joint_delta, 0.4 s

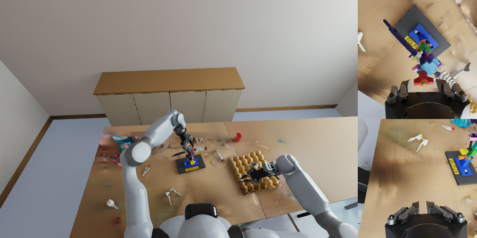R joints 45 -3 -81 101 34 5 -81, 347 -336 215, 5 61 -79, 99 8 13, 16. L joints -51 -81 102 -53 114 6 -77, 559 -34 262, -19 -37 -91, 87 -50 2, 55. Camera -54 53 1290, 66 -1 -75, -4 -100 -2

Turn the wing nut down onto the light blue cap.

R500500500500500500500501 L480523504447479422553501
